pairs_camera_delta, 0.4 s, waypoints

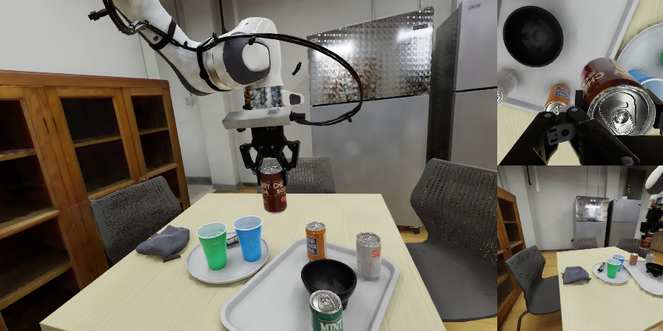R 58 39 593, 12 96 27, -93 2 36, 59. Camera 464, -12 -97 -23

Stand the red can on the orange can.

position x=+113 y=-12 z=+115 rotation rx=-2.5 ry=+0.8 rz=+0.3 grip=-40
